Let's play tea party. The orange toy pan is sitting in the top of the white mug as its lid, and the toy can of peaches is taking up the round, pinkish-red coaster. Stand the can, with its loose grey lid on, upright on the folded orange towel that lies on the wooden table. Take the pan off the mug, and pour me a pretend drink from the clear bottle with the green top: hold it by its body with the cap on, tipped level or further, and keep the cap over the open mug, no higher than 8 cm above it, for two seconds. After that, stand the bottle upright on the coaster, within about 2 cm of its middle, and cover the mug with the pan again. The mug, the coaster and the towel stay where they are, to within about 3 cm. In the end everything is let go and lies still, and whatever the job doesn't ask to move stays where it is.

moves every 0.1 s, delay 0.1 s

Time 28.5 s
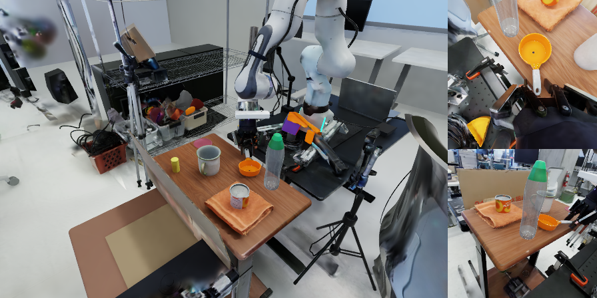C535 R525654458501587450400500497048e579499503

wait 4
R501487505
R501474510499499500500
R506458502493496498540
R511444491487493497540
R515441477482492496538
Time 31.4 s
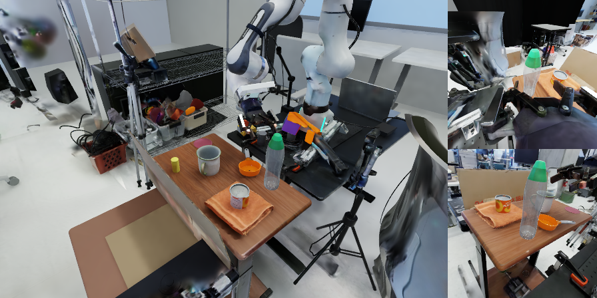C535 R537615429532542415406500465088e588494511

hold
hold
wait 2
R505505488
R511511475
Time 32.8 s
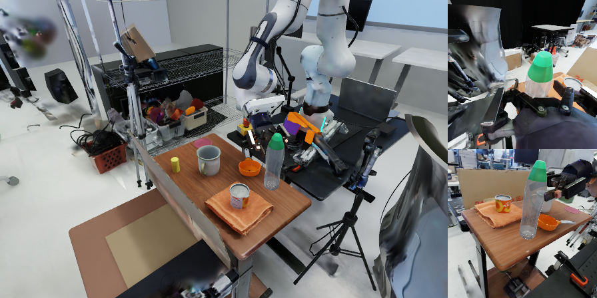C535 R545621411533540414406502465088e583497503

R500513491502499503500
R499511495502499503460
R499510497502500504460
R499509498502500504460
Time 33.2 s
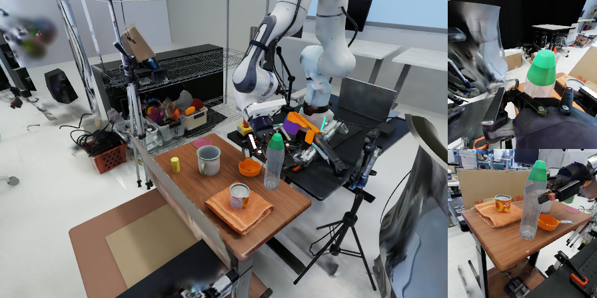C535 R545623409533540414406502465081e581498501

R500508499502500504460
R501508499502499503460
R501508499502499503460
R501508500502499503460
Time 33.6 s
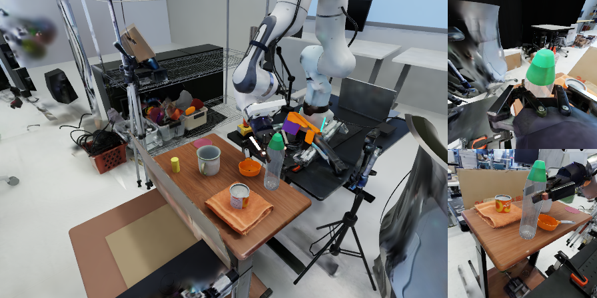C535 R545623408533540414406502465059e581498501

R501508501502499502460
R500508502502500502490
R500508503
R500508503
R500508503
R498493508
R496477512503500501490
R489473519509501495490
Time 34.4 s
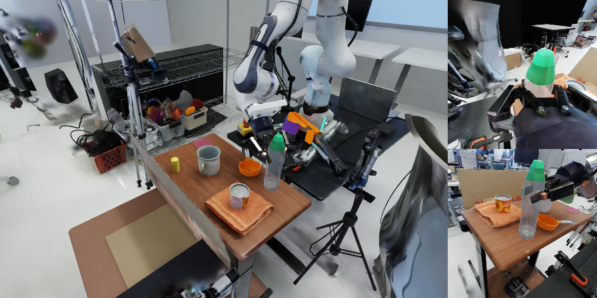C535 R545623408532541415406501465059e582498501

R485469525514501488490
R482474527518502483490
R480481526519502480490
R480488526520503478490
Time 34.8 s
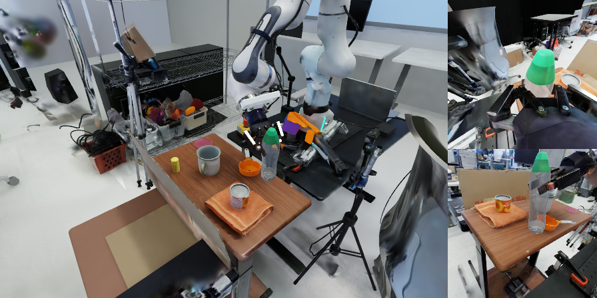C535 R540618413535548420407514467059e585496504

R480493525520503477490
R480496525520503476490
R479498525520502475490
R478500525520502475490
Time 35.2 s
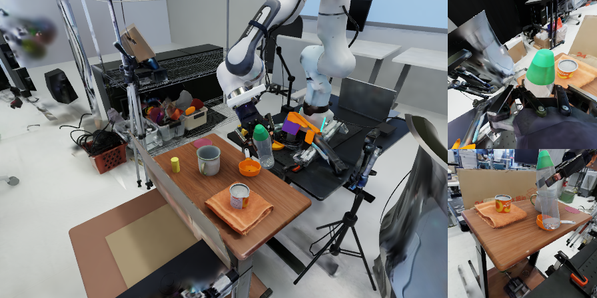C535 R534617419542556428410537476059e583496505

R477502525520502475490
R477502525521502475490
R477502525521502475490
R477501525521501475490
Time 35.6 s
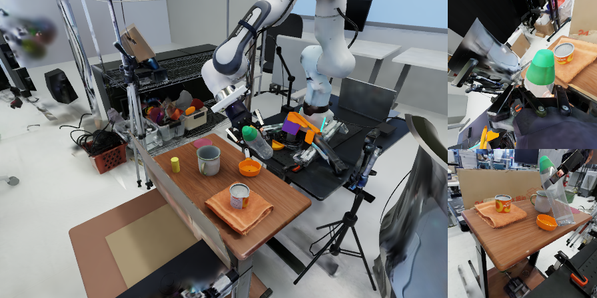C535 R528618425552558437420558488059e576500503

R477500526521501475490
R476500527522501475490
R475500528522501475490
R475500528523501475490
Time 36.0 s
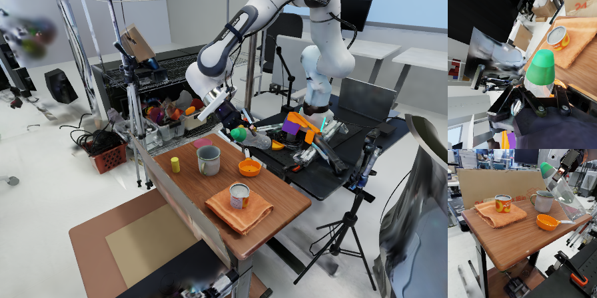C535 R522619431563556446434575502059e567506500

R475500529523501475490
R475499529523501475490
R474499529523501475490
R474498529523501476490
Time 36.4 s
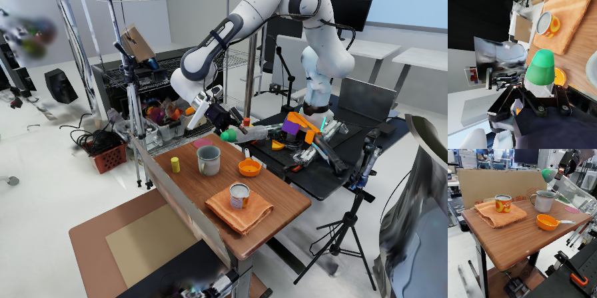C535 R516619437573551455453586520059e557515498

R475498529521500478490
R479498525518499482490
R482497523515499485490
R484495521514499487490
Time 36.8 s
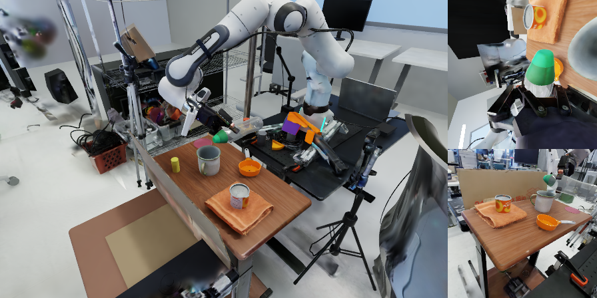C535 R510621441581543460470589535059e548526496

R486493520513499488490
R488492520512498489490
R489492520510498490490
R489493520510498491490
